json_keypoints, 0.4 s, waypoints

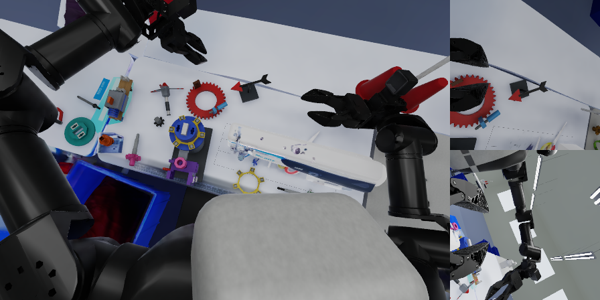R 418 -91 340, -23 94 25, 87 31 -38, 53. L 584 241 196, 20 -55 -81, -95 -31 -3, 26. Camera 149 58 863, 20 5 -98, 24 -97 0
{"right": {"points": [445.6, -203.8, 309.6, 386.6, -102.5, 354.2, 450.0, -79.5, 326.1]}, "left": {"points": [560.3, 307.2, 293.1, 562.3, 233.5, 195.6, 606.4, 247.7, 196.8]}}

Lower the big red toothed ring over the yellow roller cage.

{"right": {"points": [445.5, -203.8, 309.8, 386.3, -102.5, 354.4, 450.2, -79.5, 326.1]}, "left": {"points": [552.9, 304.1, 241.5, 563.8, 244.7, 135.1, 602.5, 272.0, 134.4]}}
